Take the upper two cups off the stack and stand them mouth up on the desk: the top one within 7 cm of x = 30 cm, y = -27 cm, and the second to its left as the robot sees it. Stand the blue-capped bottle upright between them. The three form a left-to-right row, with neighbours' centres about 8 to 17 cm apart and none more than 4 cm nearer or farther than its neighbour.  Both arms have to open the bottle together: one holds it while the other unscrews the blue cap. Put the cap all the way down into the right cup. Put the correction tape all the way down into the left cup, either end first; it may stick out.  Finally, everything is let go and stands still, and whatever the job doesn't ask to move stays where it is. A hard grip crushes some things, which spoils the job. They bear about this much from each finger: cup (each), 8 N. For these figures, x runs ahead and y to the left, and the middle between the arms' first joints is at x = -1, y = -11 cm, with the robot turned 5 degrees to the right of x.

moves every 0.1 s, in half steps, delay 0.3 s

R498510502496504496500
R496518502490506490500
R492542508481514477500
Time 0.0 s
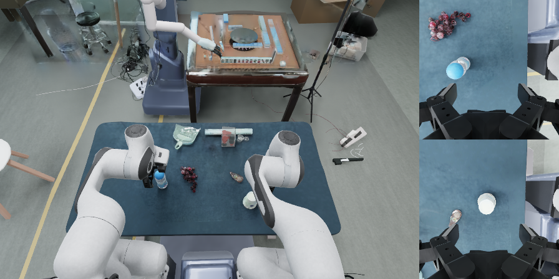C556 R564738361498600500494500400085e557652243 L441740364499600497494497400085e432653249

R489556514473522469500
R487572517470524461500
R485574519470526457500
R487574517472526453500
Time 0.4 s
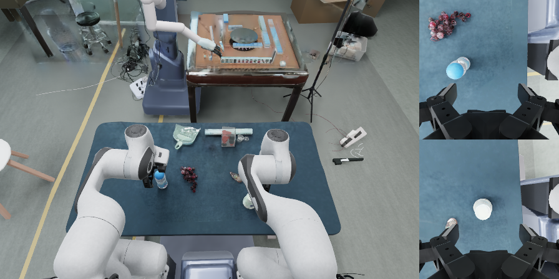C556 R562744361509599491486492401085e555650252 L441740364499600497494497400085e432653249

R485572517472524453500
R485574519474522451500
R485574521474522449500
R483572521476520447500
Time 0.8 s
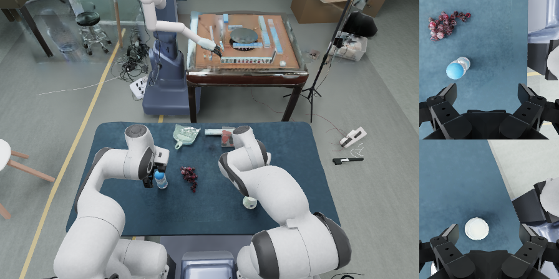C556 R559760364535587466463480409085e553646282 L441740364499600497494497400085e432653249

R483572521478518447500
R481568523480514447500
R483566521482512447500
R485554519486510457500
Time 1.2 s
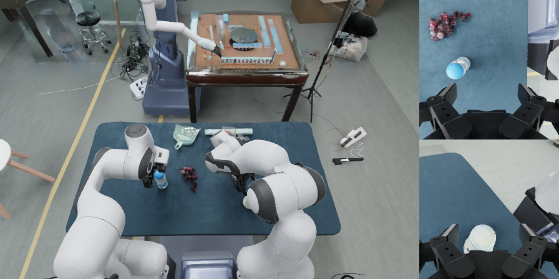C556 R556776366556562445442483420085e554657318 L441740364499600497494497400085e432653249

R487542517490506467500
R493522514493504478500
R494516510495502484500
R496510504498502492500
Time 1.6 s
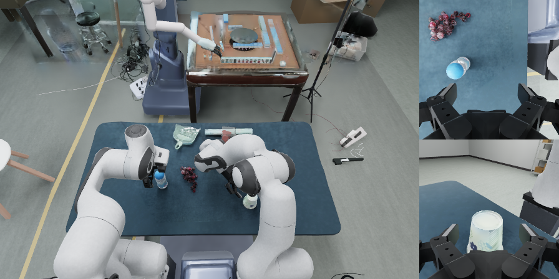C556 R553790369568533435432495427085e547679343 L441740364499600497494497400085e432653249

R500502502
R502496502
hold
hold
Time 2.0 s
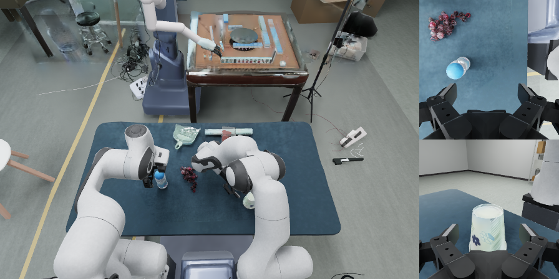C556 R552793370570525433431500428085e544688348 L441740364499600497494497400085e432653249

hold
R513502489498500500480
R525506475498500500480
R548514456500500500484
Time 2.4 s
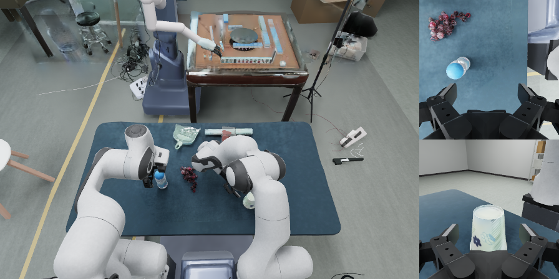C556 R552793370570525433430500428085e544688348 L441740364499600497494497400085e432653249

R561520447502498500494
R546532460
R523544481
R502540500
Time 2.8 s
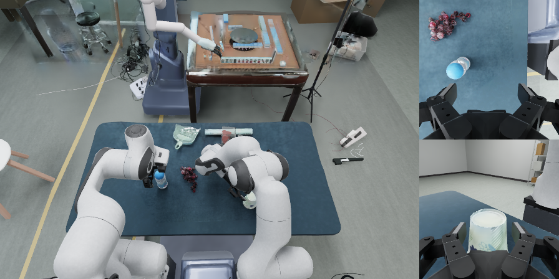C556 R560795362570523432430499428065e546686347 L441740364499600497494497400085e432653249

R500532502
R500516504
R500506504
hold
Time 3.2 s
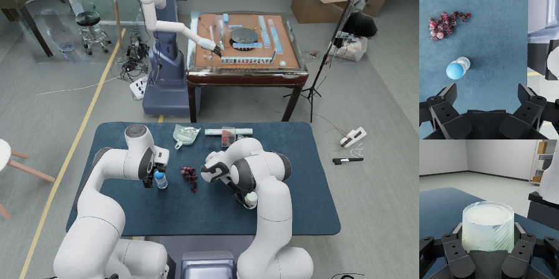C556 R563802359570524432431499428065e548686348 L441740364499600497494497400085e432653249

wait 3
R500502500
R498508500
R498514498
R500516498
R500512500
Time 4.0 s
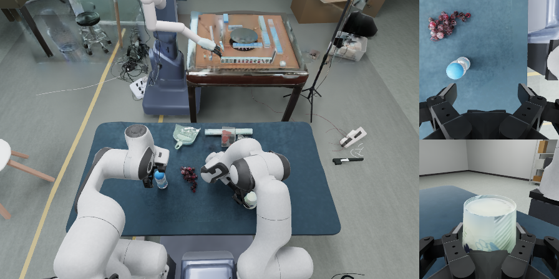C556 R563804360570524433431500428065e547688348 L441740364499600497494497400085e432653249

R498510500
R498508500
R498508500
R498508500
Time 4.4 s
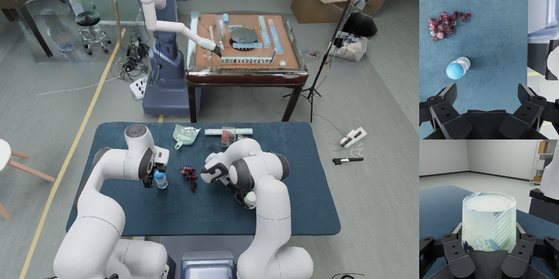C556 R563805360570523433431500428066e547689349 L441740364499600497494497400085e432653249

R498508500
R498508500
R498506500
R500500500
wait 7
R500484500
R500468500
R500422500
R500388498
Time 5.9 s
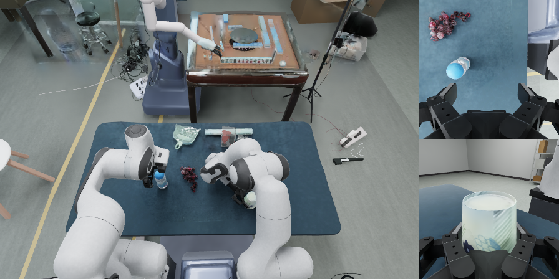C556 R563805360570524433431500428066e547686347 L441740364499600497494497400085e432653249

R496364496494498502500
R494362494492498506500
R483398485467494530500
R471432479441490555500
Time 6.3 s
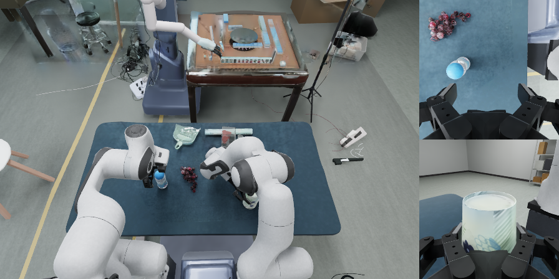C556 R563788360570524433431499428066e548678342 L441740364499600497494497400085e432653249

R469470477433488565500
R469484479433488567500
R471490483435490569500
R471490483435488569500
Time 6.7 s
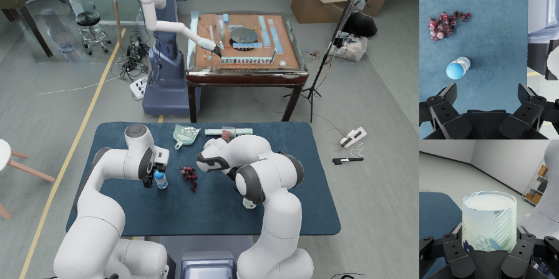C556 R558770357567524430442458430066e549667333 L441740364499600497494497400085e432653249

R471494483439488573500
R471492481441488573500
R471494481440490575500
R471496481440490575500
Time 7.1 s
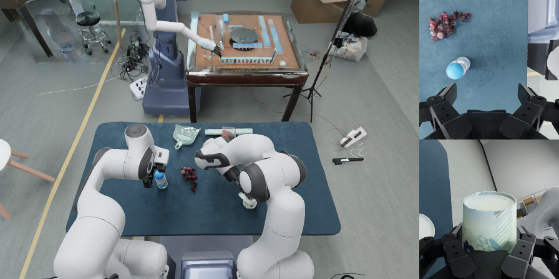C556 R551769352560523424492406466066e553669335 L441740364499600497494497400085e432653249

R471502483444490577500
R471502483446488578500
R471510483448488580500
R471520481448490580500
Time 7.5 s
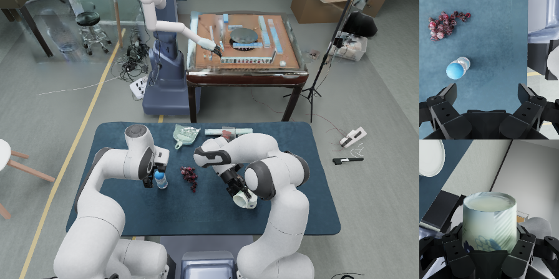C556 R545769348553522418550414509066e557671337 L441740364499600497494497400085e432653249

R473546483454492574500
R475564485459492570500
R481574487472492551500
R486572493483494531500
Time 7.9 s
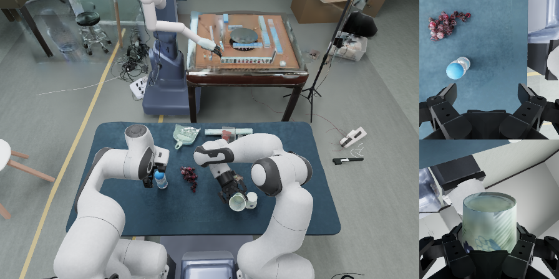C556 R539773344547521414583458536066e562676341 L441740364499600497494497400085e432653249

R492548500491496520500
R496528500493498512500
R500508502
hold
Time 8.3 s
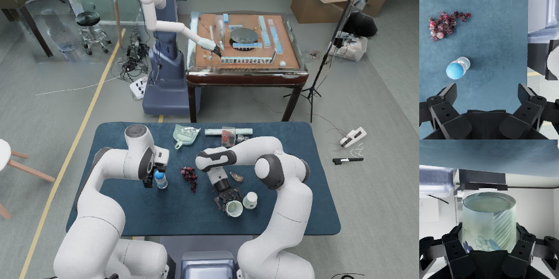C556 R535788341543521412590496543066e567687348 L441740364499600497494497400085e432653249

R502498502
R502498502
R502498502
hold
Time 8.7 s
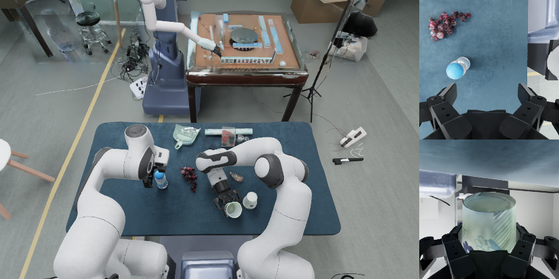C556 R535790341543521412590500544066e567689350 L441740364499600497494497400085e432653249

hold
R500500500500500500505
R500502500500500500505
R500518500502500500500
R500532500506500502500
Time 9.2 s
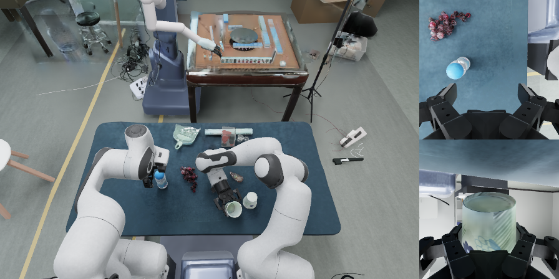C556 R535790341543520412590500544067e567690350 L441740364499600497494497400085e432653249

R500546502508500504500
R498548504510500504500
R493532514506500502500
R489516522
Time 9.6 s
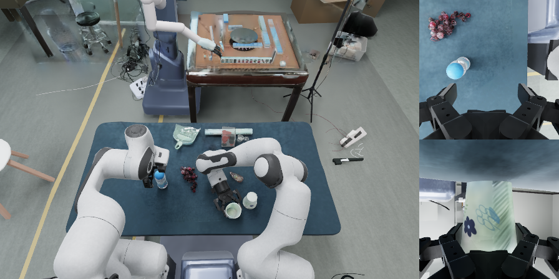C556 R535795342543523413590500544071e567691351 L441740364499600497494497400085e432653249

R487504527
R489506524
R496504510
hold
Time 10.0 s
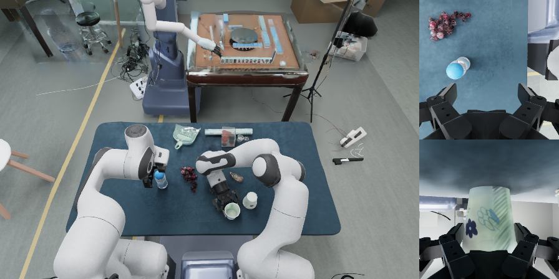C556 R533800345543527414590500544071e566694352 L441740364499600497494497400085e432653249

hold
hold
R493496512502500502515
R489496526500500502515
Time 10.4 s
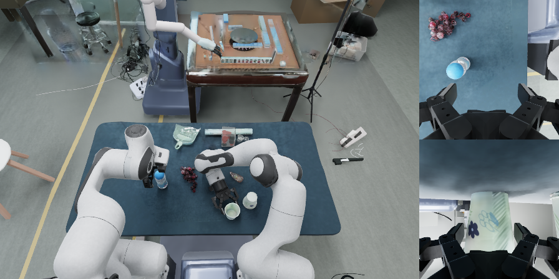C556 R532801347543526413590500544071e564696353 L441740364499600497494497400085e432653249

R487480527500500500511
R487466521
R489448512
R494436510
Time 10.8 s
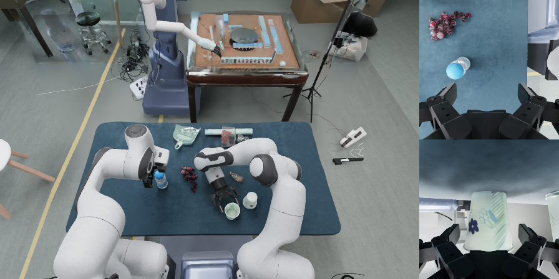C556 R531800350543527414590500544084e564696353 L441740364499600497494497400085e432653249

R504420510509510482500
R509410512518522463500
R521430517525534441500
R527460519530542425500
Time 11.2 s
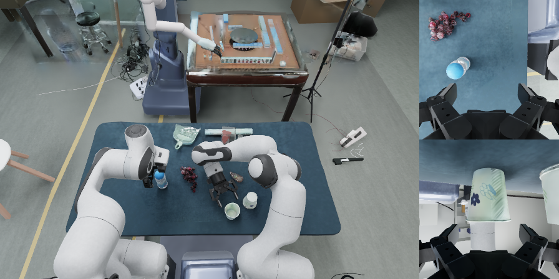C556 R530789353543527414590497544085e562691351 L441740364499600497494497400085e432653249

R527490515528544417500
R525494517526544417500
R523492519524542417500
R525494519522542415500
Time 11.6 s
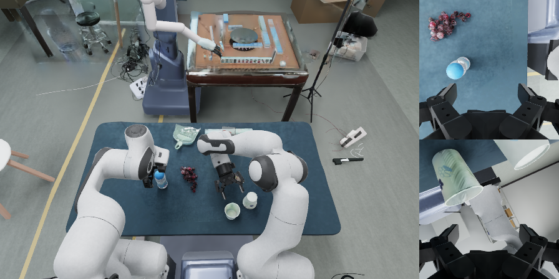C556 R536776357531526409580440510085e561681345 L441740364499600497494497400085e432653249

R527500517516542415500
R527502519514542415500
R527502521510542412500
R527504521508542412500
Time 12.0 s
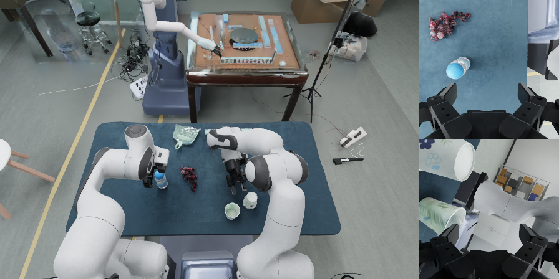C556 R542775361520526406534408482085e559679344 L441740364499600497494497400085e432653249

R525508521506542412500
R527510521504542412500
R527512521498542412500
R527518521496542414500
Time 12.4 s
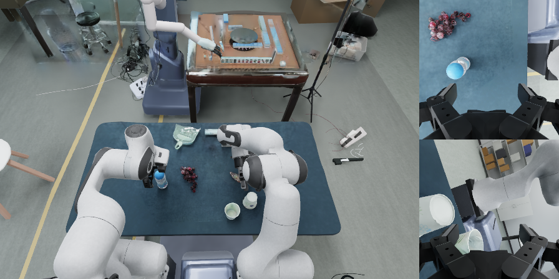C556 R548776365507525403462411474085e558681345 L441740364499600497494497400085e432653249

R527536523494540416500
R527548523492538418500
R521566519491528440500
R515576515494520460500
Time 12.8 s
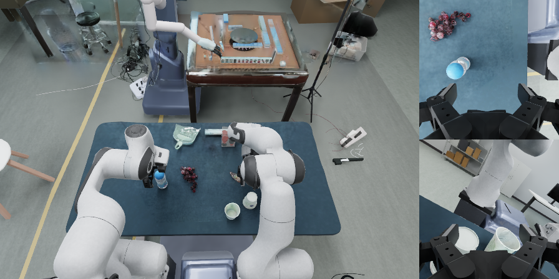C556 R555779369493524403410456495085e557686348 L441740364499600497494497400085e432653249

R508556510497512474500
R502532508499508484500
R500508506498504494500
R498504504
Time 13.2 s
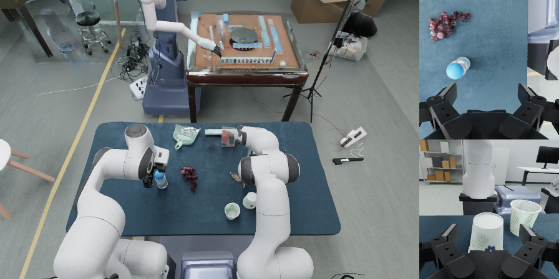C556 R560792372485523404401496515085e557696353 L441740364499600497494497400085e432653249

hold
hold
hold
hold
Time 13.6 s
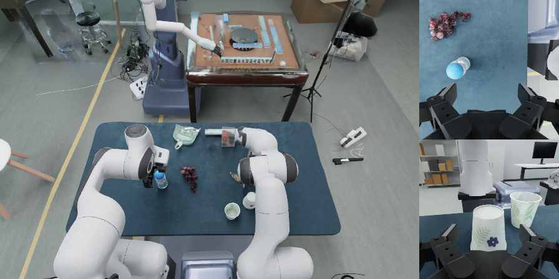C556 R560794373484523404401500517085e557699354 L441740364499600497494497400085e432653249

hold
R497504480500500500478
R494506462500500500478
R489512431502500498482
R488516417502498498492
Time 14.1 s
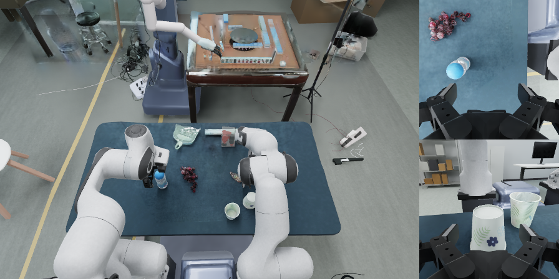C556 R560794373483523404401500517083e557698354 L441740364499600497494497400085e432653249

R491530436
R496542464
R502542494
R500534500
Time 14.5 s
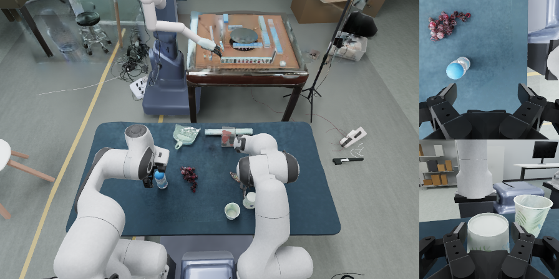C556 R558798358484523404401501517064e555692351 L441740364499600497494497400085e432653249

R500516504
R498504502
hold
hold
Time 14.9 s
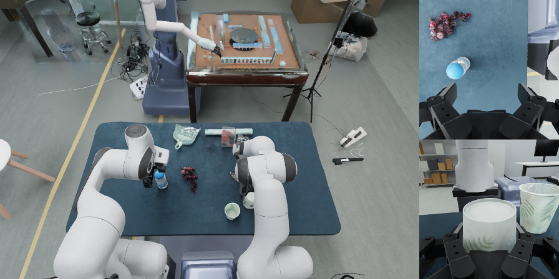C556 R558805357484523404401501517064e554694352 L441740364499600497494497400085e432653249

hold
R500502500
R500506500
R500512500
R500514500
R500512500
R500508502
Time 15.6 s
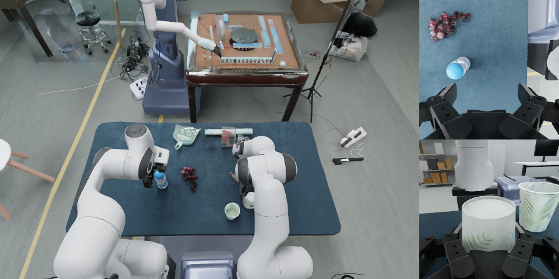C556 R558805357484524404401501517064e554694352 L441740364499600497494497400085e432653249

R500510502
R500510502
R500510502
R500508502
R500508502
R500508502
R500500500
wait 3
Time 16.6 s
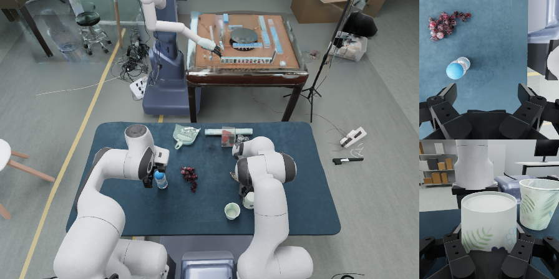C556 R558806357484523404401501517064e554695353 L441740364499600497494497400085e432653249

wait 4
R500484500
R500466500
R500420500
R502388500
R482378497501500518500
R460390492504502534500
R431434485511506557500
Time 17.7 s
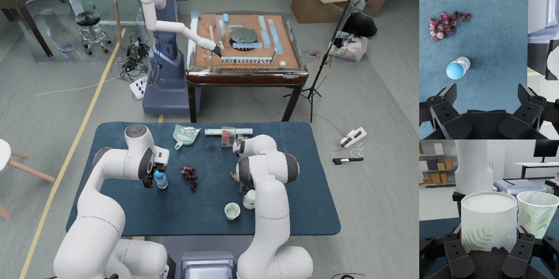C556 R558793357484524404401501517064e555687348 L441740364499600497494497400085e432653249

R413466484519508573500
R407490484525510575500
R407496484529508575500
R407496486533510574500
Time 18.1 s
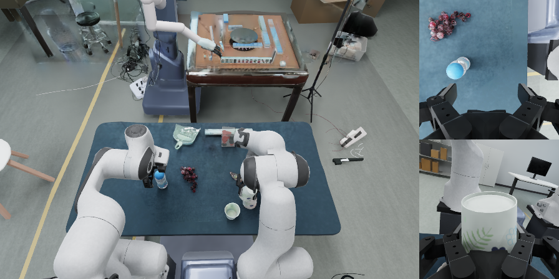C556 R547777356473524407407467518064e556675340 L441740364499600497494497400085e432653249

R407494484535510572500
R407500484541510570500
R407500484543508568500
R405498486547508564500
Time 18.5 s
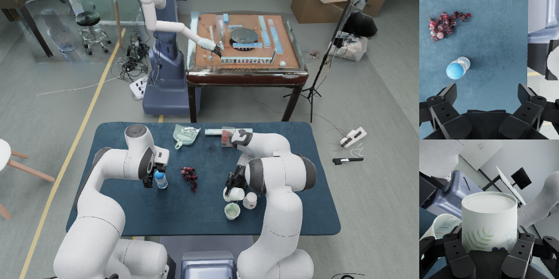C556 R527775353454523414441420510064e558669335 L441740364499600497494497400085e432653249

R404498488549510562500
R405500486555512561500
R407502484557510559500
R405506486560510555500
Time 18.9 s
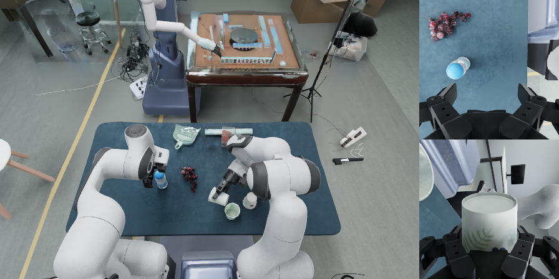C556 R507775351437523425488403481064e558664330 L441740364499600497494497400085e432653249

R402506487562510553500
R402510487564512547500
R403512485566512543500
R403524485566510539500
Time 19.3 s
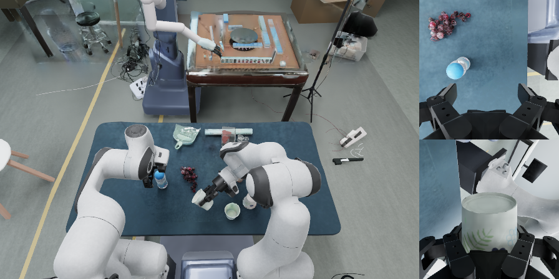C556 R487776348423522440524423441064e556661326 L441740364499600497494497400085e432653249

R404534488564510535500
R422550492551508526500
R438556493537506518500
R462540500524504511500
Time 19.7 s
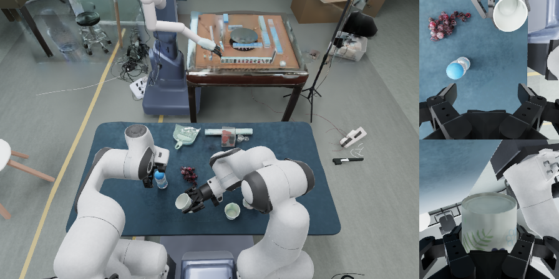C556 R464781345411521459536477410064e551661326 L441740364499600497494497400085e432653249

R474522503514504507500
R488504503508500504500
R494500504
R496500502
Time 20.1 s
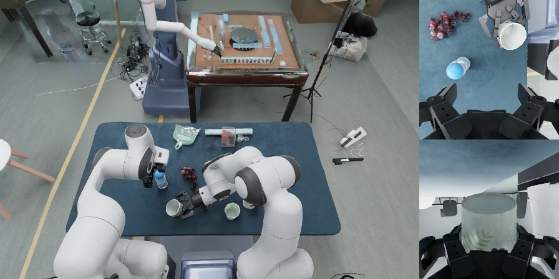C556 R456789343408521466534497406064e547666331 L441740364499600497494497400085e432653249

hold
hold
R498502502500500500505
R498504502500500500505
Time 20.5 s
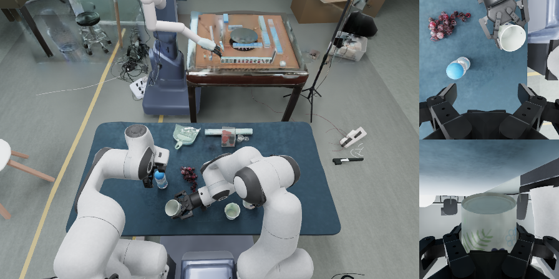C556 R455790344408521466534499406064e547667332 L441740364499600497494497400085e432653249

R500518500502500494500
R500530500505500488500
R500546500507500480500
R500550502507500478500
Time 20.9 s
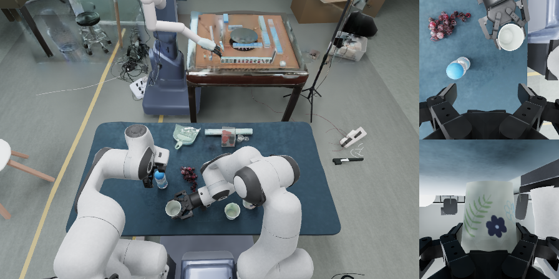C556 R455790344408521466534500406069e546667332 L441740364499600497494497400085e432653249

R510538506505500486500
R522520511502500494500
R529508513
R526504509
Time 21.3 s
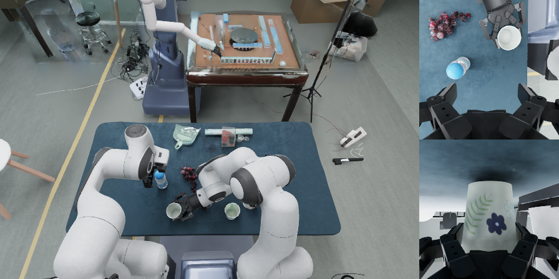C556 R456800344412535467535499406069e544668333 L441740364499600497494497400085e432653249

R512502501
R504500500
hold
hold
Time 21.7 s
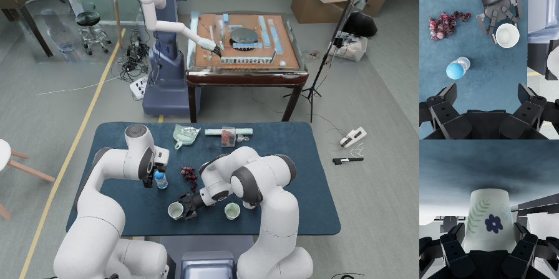C556 R460802346413536468535499406069e545669333 L441740364499600497494497400085e432653249

hold
R514498505500500502516 L482494499
R526496509500500502516 L462488498
R531480511500502500513 L416470496502500500500
R526464507 L386460495
